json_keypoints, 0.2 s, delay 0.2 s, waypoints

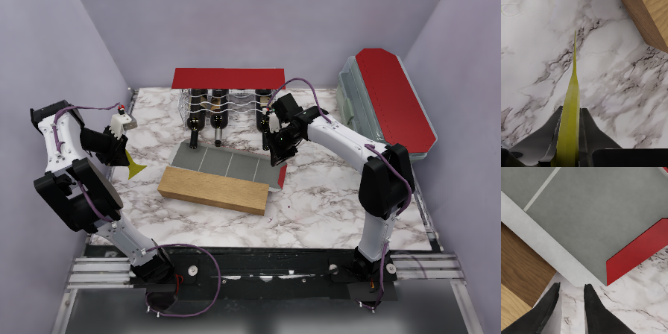R 334 -45 103, 16 39 -91, 46 -85 -28, 15. L 311 431 154, 27 -46 -84, -72 -68 15, 7. Camera -110 43 852, 49 -1 -87, -1 -100 0
{"right": {"points": [314.1, -91.4, 212.1, 325.7, -30.5, 107.9, 341.5, -59.8, 98.3]}, "left": {"points": [278.5, 486.4, 255.3, 301.2, 421.5, 156.1, 320.6, 440.1, 152.1]}}

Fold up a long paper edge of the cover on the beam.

{"right": {"points": [351.8, -141.4, 226.1, 352.5, -58.2, 137.1, 385.9, -81.2, 125.8]}, "left": {"points": [344.9, 471.8, 244.9, 382.8, 405.4, 151.8, 391.9, 422.1, 145.7]}}
